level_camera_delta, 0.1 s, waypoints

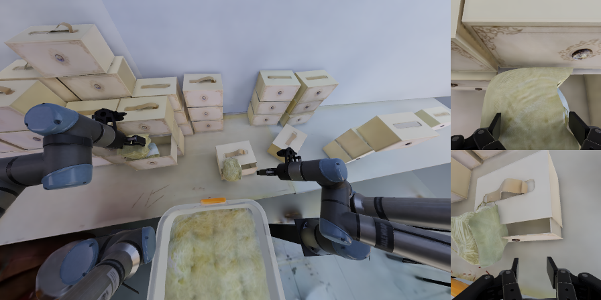R 213 617 221, -49 83 25, 87 46 19, 42. L -404 517 307, -6 94 34, 98 0 17, 87. Camera 785, 4 87 49, 100 -4 0

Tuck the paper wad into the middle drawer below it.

R501500499500500500501 L500512504500500500499
